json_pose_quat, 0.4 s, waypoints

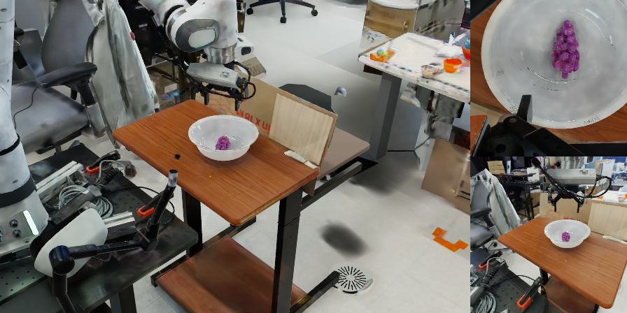R 593 -71 158, 10 11 -99, -51 86 4, 88. Camera -219 -1028 844, 55 61 -56, 74 -67 0
{"arm": {"position": [0.593, -0.071, 0.158], "rotation": [0.065, -0.261, 0.963, 0.038], "gripper": 0.088}}

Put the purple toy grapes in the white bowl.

{"arm": {"position": [0.596, -0.072, 0.157], "rotation": [0.066, -0.260, 0.963, 0.037], "gripper": 0.087}}
